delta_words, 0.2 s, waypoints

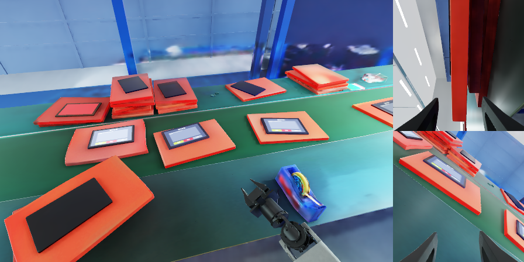R 183 595 433, -43 12 90, 72 -56 42, 44. L -398 684 161, -57 0 82, -1 100 -1, 45. Base. Camera 750, -1 62 79, 100 1 0

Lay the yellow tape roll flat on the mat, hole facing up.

R right 110 up 10 tipnear 14 cw 10 tipleft 11 open 2 L down 1 near 1 tipaway 0 open 1 B500500500
